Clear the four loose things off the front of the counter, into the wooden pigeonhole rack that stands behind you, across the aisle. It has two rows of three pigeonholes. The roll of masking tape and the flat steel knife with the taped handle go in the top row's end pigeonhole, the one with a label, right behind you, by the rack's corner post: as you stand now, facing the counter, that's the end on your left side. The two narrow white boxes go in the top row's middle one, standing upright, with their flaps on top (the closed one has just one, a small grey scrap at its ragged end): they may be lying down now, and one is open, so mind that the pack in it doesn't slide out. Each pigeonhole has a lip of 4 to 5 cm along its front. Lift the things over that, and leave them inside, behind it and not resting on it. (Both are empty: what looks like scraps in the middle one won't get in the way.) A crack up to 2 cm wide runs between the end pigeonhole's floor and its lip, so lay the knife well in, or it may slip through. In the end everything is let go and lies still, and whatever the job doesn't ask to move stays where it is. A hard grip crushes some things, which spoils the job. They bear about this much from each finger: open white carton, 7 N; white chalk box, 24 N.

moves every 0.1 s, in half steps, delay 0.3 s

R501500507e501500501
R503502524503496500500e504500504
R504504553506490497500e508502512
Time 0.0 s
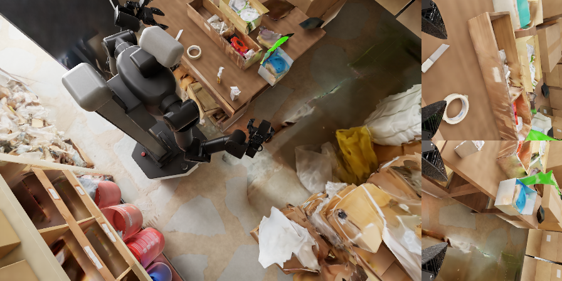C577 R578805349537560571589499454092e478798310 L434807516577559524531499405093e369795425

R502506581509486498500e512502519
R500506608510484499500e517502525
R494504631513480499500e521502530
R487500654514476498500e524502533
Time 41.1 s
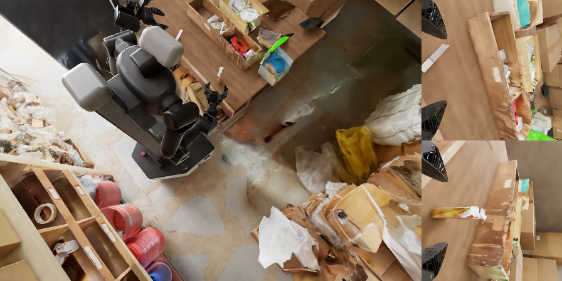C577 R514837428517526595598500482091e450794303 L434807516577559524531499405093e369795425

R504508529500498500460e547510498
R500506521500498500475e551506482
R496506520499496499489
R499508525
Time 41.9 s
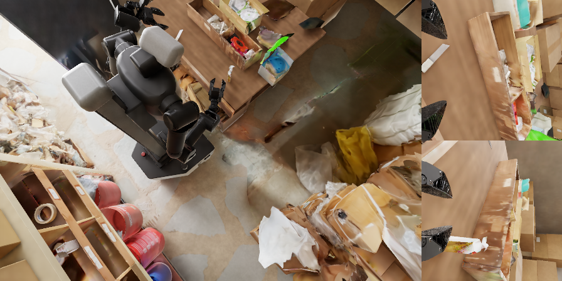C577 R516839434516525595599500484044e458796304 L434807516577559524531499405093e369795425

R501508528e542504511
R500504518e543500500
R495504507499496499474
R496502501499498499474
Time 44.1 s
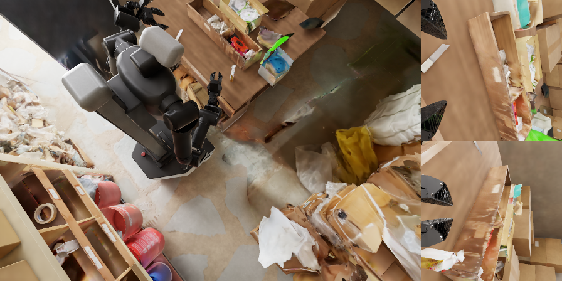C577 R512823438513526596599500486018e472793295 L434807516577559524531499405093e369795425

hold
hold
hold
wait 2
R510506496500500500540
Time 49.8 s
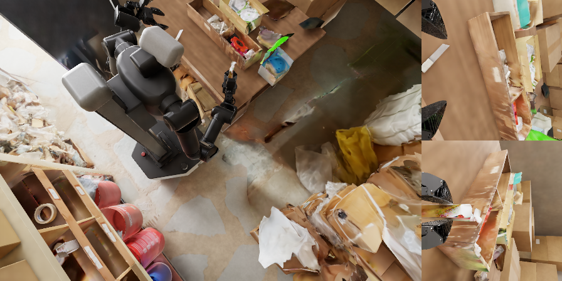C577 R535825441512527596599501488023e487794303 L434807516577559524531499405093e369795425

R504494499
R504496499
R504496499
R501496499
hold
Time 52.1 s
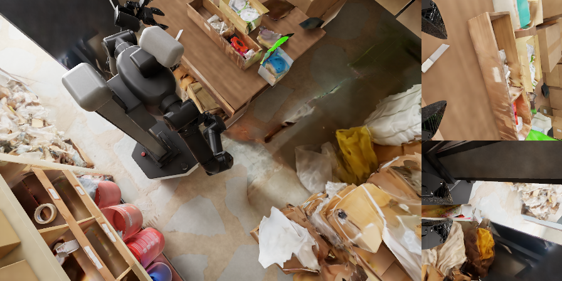C577 R446852363424562518508481598023e508770280 L434807516577559524531499405093e369795425

R491496339482460498500e514464485
R495494440494484500500e504488496
R498498486
R499500496
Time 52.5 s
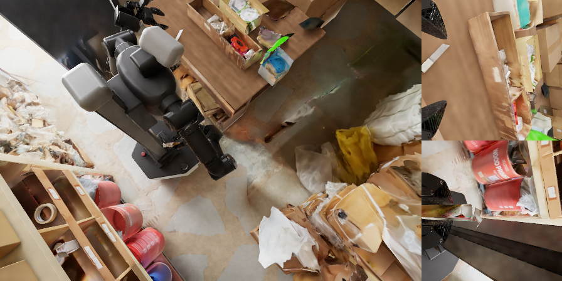C577 R440854324426565482473496596023e513761276 L434807516577559524531499405093e369795425

R499502496
R499502496
R499500496
hold
R490506482496500501500e496502498
R461516441489498502500e489504494
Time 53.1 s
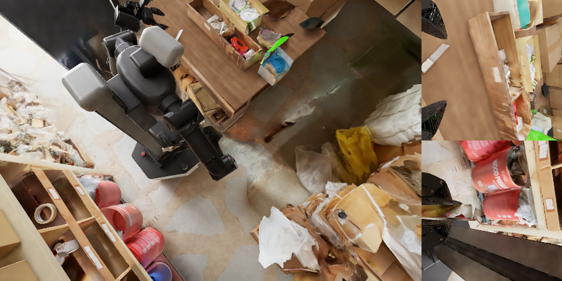C577 R440853317427564475466498594023e513759275 L434807516577559524531499405093e369795425

R420524381477494502500e478504485
R380516318467490505500e466502477
R349490265464484508500e456498469
R332452221464476511500e451492463
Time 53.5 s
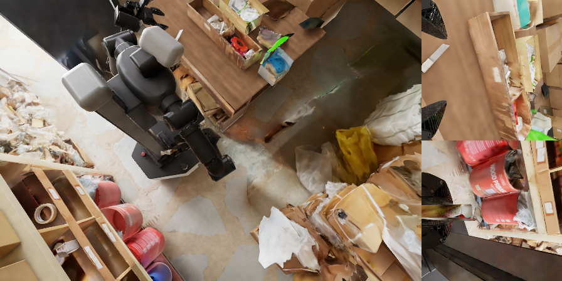C577 R435856309428563471465504594023e511759274 L434807516577559524531499405093e369795425

R390450325477486510500e470494478
R391420318479482513500e469488477
R375384261484472512500e456480469
R396384311485480516500e467482475
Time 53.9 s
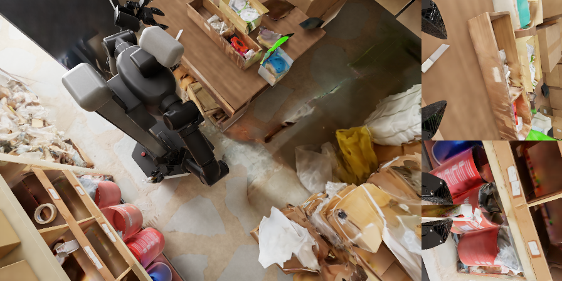C577 R411856268431554451455521587023e504759269 L434807516577559524531499405093e369795425

R409358332489480521500e470478476
R409330305497474521500e462472472
R424340348493482522500e473476479
R442342381497486524500e478476482
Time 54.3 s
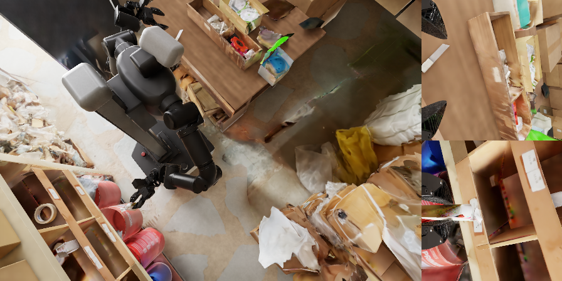C577 R388835227436542435439525575023e497755263 L434807516577559524531499405093e369795425

R449332380509484525500e476470482
R445278369502484536500e474464480
R462326416504492529500e482470486
R483402457503496516500e491482492
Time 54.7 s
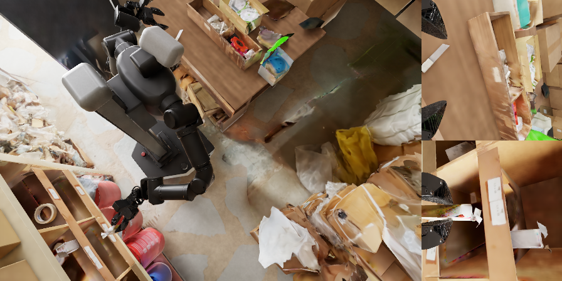C577 R374806197441534427427515566023e492751260 L434807516577559524531499405093e369795425

R492454483501498507500e495492497
R497492497
hold
hold
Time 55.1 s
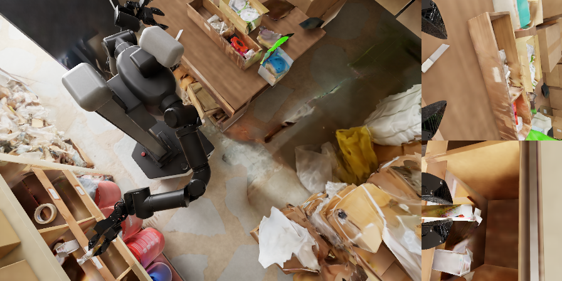C577 R368776182440526424421500562023e488746257 L434807516577559524531499405093e369795425

hold
R493498493e494502500
R482496476499502501500e479508497
R467494457497502503500e459514496
R455494441496502501500e442516495
R447496437e429514496
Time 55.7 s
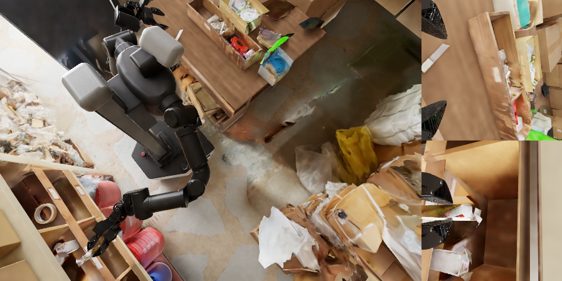C577 R367776180440526424422500562023e486746257 L434807516577559524531499405093e369795425

R447498437499502501500e424510498
R448502447500504500500e425508500
R457510458501502499500e433504503
R466506471503502500500e445500504
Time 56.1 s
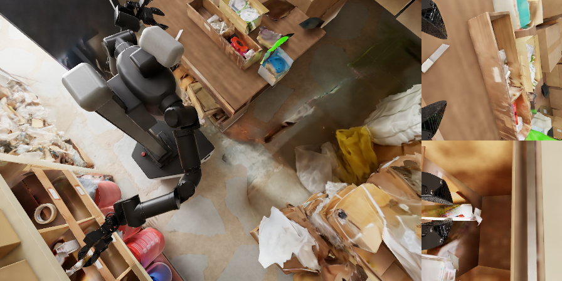C577 R357776169438524426423500564024e475749256 L434807516577559524531499405093e369795425

R480504483e467498502
R493502493e486500502
hold
hold
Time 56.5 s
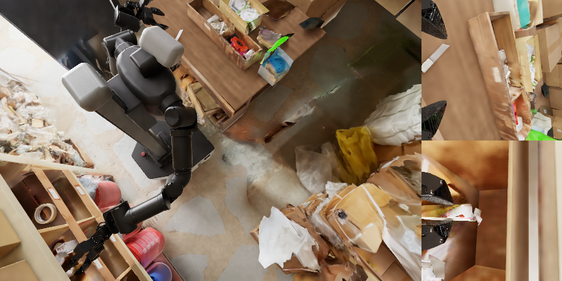C577 R348777162436525428425500566024e462750256 L434807516577559524531499405093e369795425

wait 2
R500532497e491512505
R500588497e478536517
R504610502e476544521
R507574507e488526513
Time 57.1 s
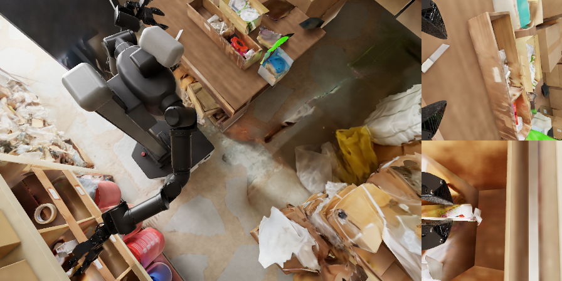C577 R347778161436525427425500566024e461751257 L434807516577559524531499405093e369795425

R504518502
hold
hold
hold
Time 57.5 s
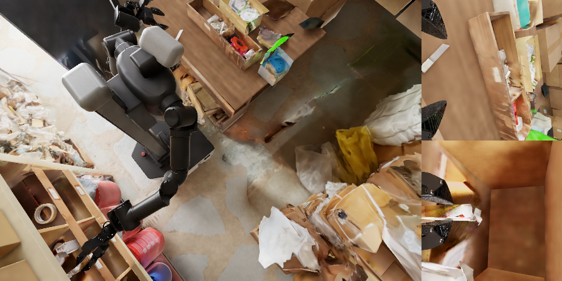C577 R348793162436526428425500566024e457756260 L434807516577559524531499405093e369795425

hold
R501498499500500500522
R501498499500500500522
R500500500500500500517
R499500501500500500506
hold
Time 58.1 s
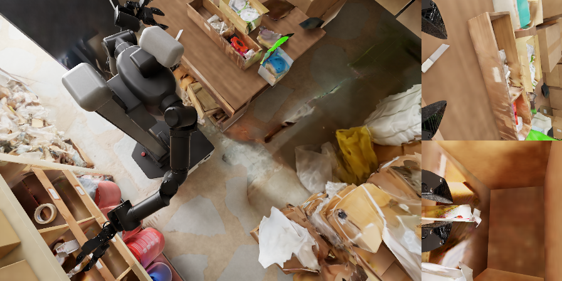C577 R348792162436526427425500566033e457756260 L434807516577559524531499405093e369795425

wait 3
R509488513
R521476527
R532472533
R533472537
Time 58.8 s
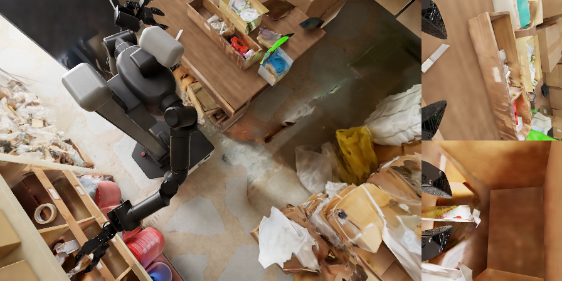C577 R348792162436525427425500566044e457756260 L434807516577559524531499405093e369795425

R534468542501502499540
R537464545501502499540
R540458548500500500538
R544456552500500500520
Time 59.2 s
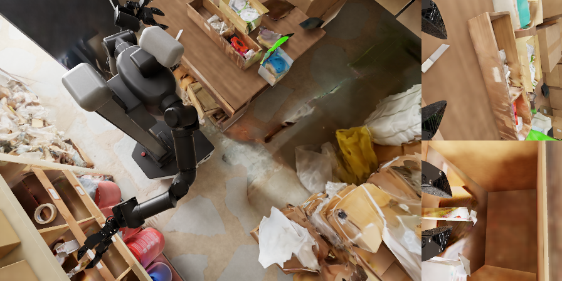C577 R354785169436525427425500566049e471754257 L434807516577559524531499405093e369795425

R525476534500502500508
R508494509
R501506501
hold
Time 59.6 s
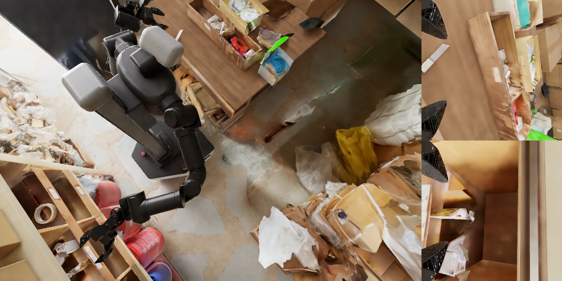C577 R362777178436525427425500566091e483749257 L434807516577559524531499405093e369795425

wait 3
L501502501e500500500
L504506504501498499500e500500497
L509514508503496500500e500502492
L514522509503494500500e502502487
L521528511504492499500e501504483
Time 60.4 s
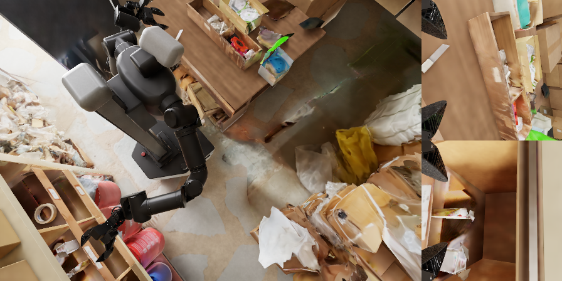C577 R363777178436525427425500566092e484749257 L435807517577559525531499405093e369795425

L522534513506488497500e501504477
L523538511504486496500e501504475
L525540510504486496500e503504476
L525542510504484496500e503504473
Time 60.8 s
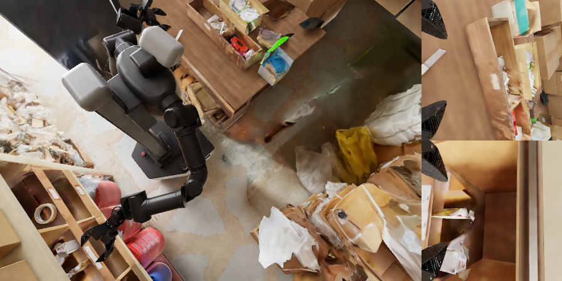C577 R363777178436525427425500566092e484749257 L438811520576557532537503407093e369796423

L524544508503480495500e503502473
L522544507502478496500e503502470
L520546504502476496500e505502469
L517544501500476494500e503502468
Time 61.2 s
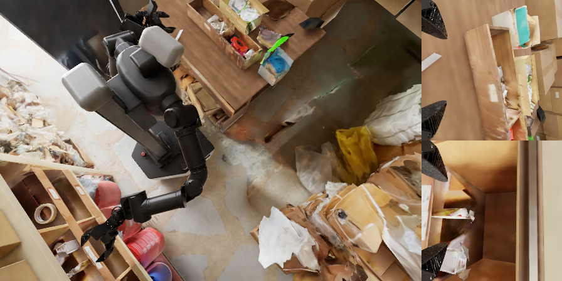C577 R363777178436525427425500566092e484749257 L443818524573552544549506413093e370796418

L509548495499474496500e503500468
L503546495499472496500e502500466
L499548487496472496500e505498466
L494548484495472497500e503498468
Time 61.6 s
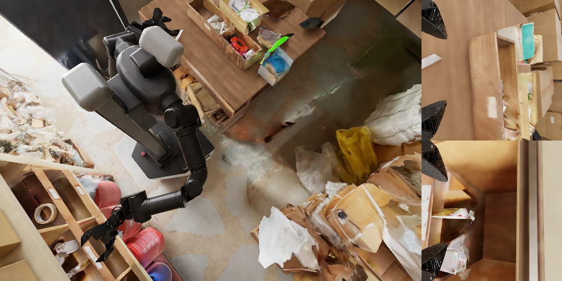C577 R363777178436525428425500566092e484749257 L446826527565548559565506424093e370797412

L491548481495472497500e503498470
L489546478494474500500e504498472
L485544474493476501500e504498475
L486538475492478500500e501498477
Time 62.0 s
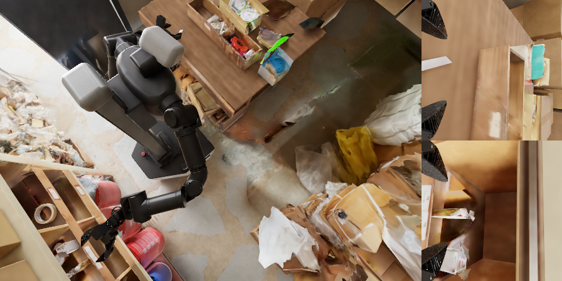C577 R363777178436525428425500566092e484749257 L444834526551547571580503440093e371796406

L486536475493480501500e502498482
L487528479494484500500e501498483
L491524481494490500500e502498487
L492514488496494501500e500498492
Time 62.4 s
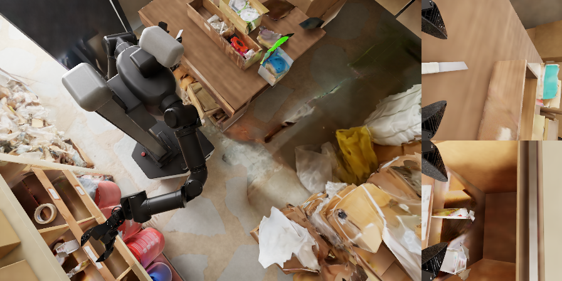C577 R363777178436525428425500566092e484749257 L441842522538551578590501456093e372796401

L499508493e500500497
L500502497
hold
hold
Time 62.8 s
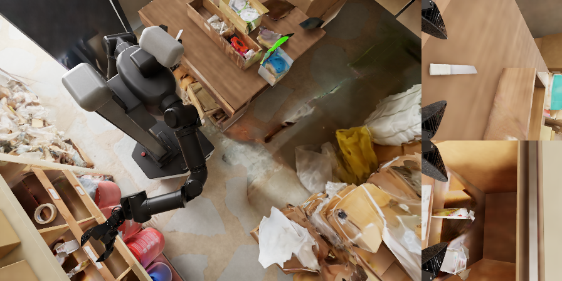C577 R363777178436525428425500566092e484749257 L439845519532553578592500462093e372796399

hold
L501516504500500500460
L502528509500500500460
L503522506500500500460e479496527
L502514509501500501467e468494534
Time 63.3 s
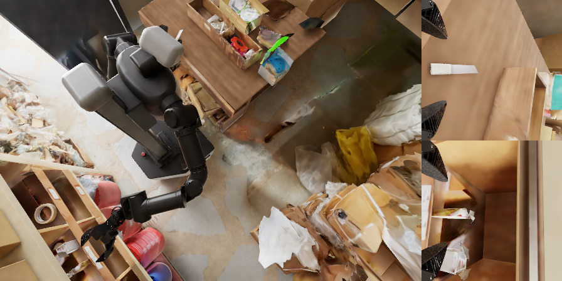C577 R363777178436525428425500566092e484749257 L439846519532553578593500462090e372796400

L501520507501502501482
L503522506500502500491
L503516506e478494530
L503506506e470492535
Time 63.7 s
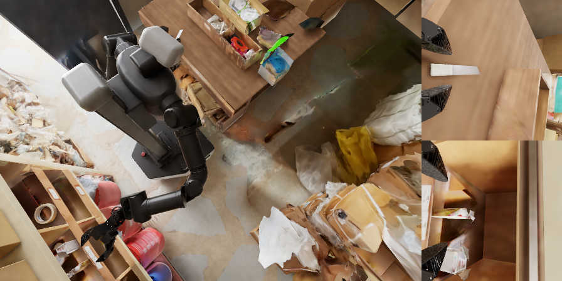C577 R363777178436525428425500566092e484749257 L439850521532553579593500463045e369795404

L500510500
L500512500
L500510500e479492527
L501506501e473488532
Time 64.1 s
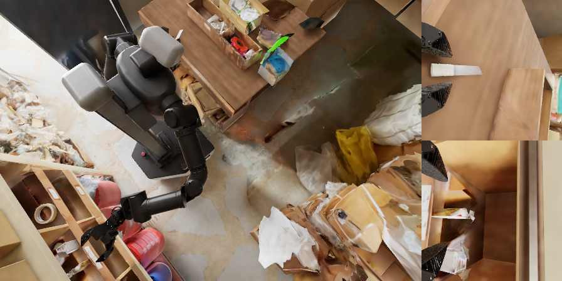C577 R363777178436525428425500566092e484749257 L440852522532553579593499462039e365794408

L500512500
L499512499
L500506500
Le491496514
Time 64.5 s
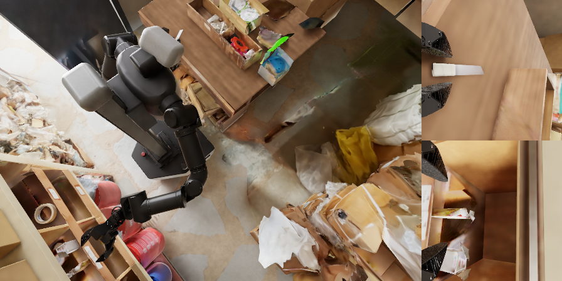C577 R363777178436525428425500566092e484749257 L440854522532553579593499462039e362793412

Le491496514
hold
hold
hold
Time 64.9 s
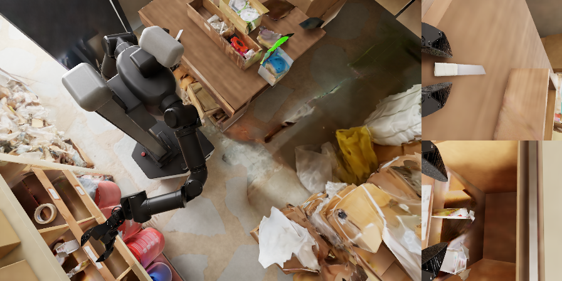C577 R363777178436525428425500566092e484749257 L440855522532553579593499462039e362793413

L497504500
L497506500
L499506499
L499506499e492496512
